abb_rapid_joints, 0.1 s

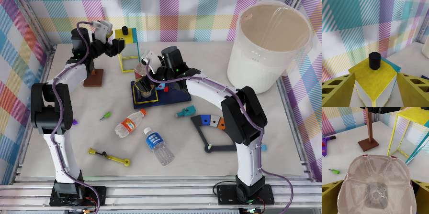R joints 34 116 87 -4 -22 -13, 444 65 166, 44 74 -50, 86 -51 0, 93. L joints -4 118 88 18 33 7, 591 177 230, 78 -60 -19, -61 -79 1, 62. Camera -166 -6 948, 50 1 -87, -1 -100 -1
T_ROB_R: MoveAbsJ [33.9,116.1,87.0,-3.5,-22.1,-13.1], vmax, fine, tool0;
T_ROB_R: g_MoveTo 93.0;
T_ROB_L: MoveAbsJ [-3.8,118.1,87.6,18.3,33.4,6.6], vmax, fine, tool0;
T_ROB_L: g_MoveTo 62.4;

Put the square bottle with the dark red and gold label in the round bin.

T_ROB_R: MoveAbsJ [33.9,116.1,86.9,-3.3,-21.8,-12.8], vmax, fine, tool0;
T_ROB_R: g_MoveTo 87.0;
T_ROB_L: g_MoveTo 63.4;
